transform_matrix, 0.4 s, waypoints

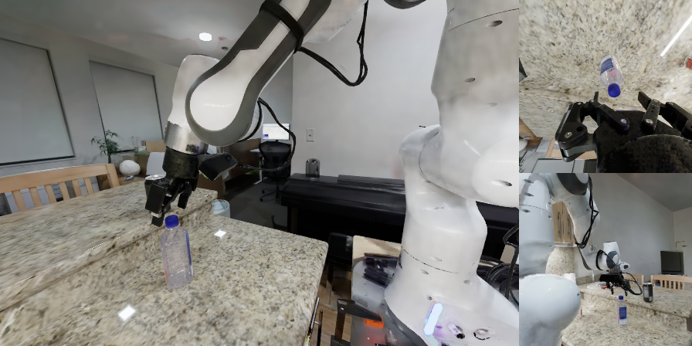R 538 168 71, 32 10 -94, -28 96 1, 88. Camera 167 443 271, 43 -87 -24, -90 -43 -2
matrix: -0.905 -0.277 0.323 0.538 -0.257 0.961 0.104 0.168 -0.340 0.011 -0.940 0.071; gripper: 0.088

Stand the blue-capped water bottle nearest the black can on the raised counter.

matrix: -0.902 -0.286 0.325 0.543 -0.269 0.958 0.097 0.163 -0.339 0.000 -0.941 0.055; gripper: 0.084
